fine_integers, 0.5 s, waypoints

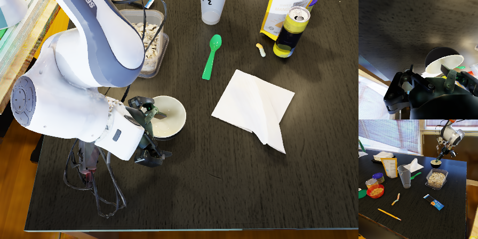R 584 -295 55, 50 31 -81, -36 92 14, 88. Camera 682 -561 696, -11 44 -89, 97 23 0
58411,-29491,5481,-4165,25094,3216,8760

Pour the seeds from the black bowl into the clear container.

56697,-30927,8981,-4158,25069,3189,8727
